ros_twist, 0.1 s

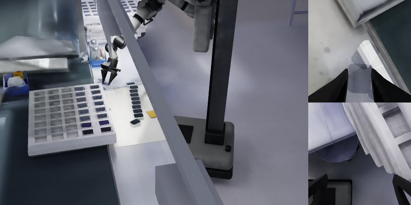R 433 -307 145, 50 -1 -86, 0 -100 2, 89. L 504 393 46, 21 48 -85, 98 -10 18, 32. Base. Camera -115 2149 1079, 17 -83 -53, -98 -20 0

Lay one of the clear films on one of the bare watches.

right_twist: {linear: {x: 0.000, y: 0.000, z: 0.000}, angular: {x: 0.00, y: 0.00, z: 0.00}}
right_gripper: {position: 0.089}
left_twist: {linear: {x: 0.005, y: -0.018, z: -0.005}, angular: {x: -0.03, y: 0.00, z: -0.03}}
left_gripper: {position: 0.028}
cmd_vel: {linear: {x: 0.000, y: 0.000}, angular: {z: 0.00}}
